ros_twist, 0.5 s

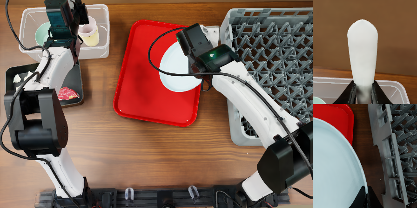R 394 -147 199, 52 -31 -80, -17 -95 26, 3. L 605 275 224, 94 7 -33, 8 -100 2, 17. Camera 17 27 914, 32 -1 -95, -3 -100 0

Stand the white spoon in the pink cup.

right_twist: {linear: {x: 0.006, y: -0.206, z: 0.180}, angular: {x: -1.06, y: 0.08, z: 0.02}}
right_gripper: {position: 0.000}
left_twist: {linear: {x: 0.002, y: -0.003, z: -0.159}, angular: {x: -0.01, y: 0.05, z: 0.00}}
left_gripper: {position: 0.010}
